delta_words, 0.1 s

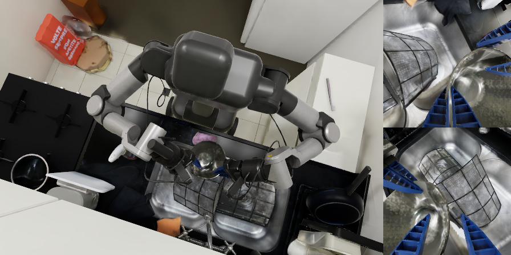R 11 937 -38, 55 74 -37, -75 25 -62, 49. L 111 958 -47, -70 71 -7, -58 -51 63, 3. Camera 1099, 0 99 16, 100 0 0

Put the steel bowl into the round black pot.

R near 1 tipaway 0 close 42 L right 0 close 3
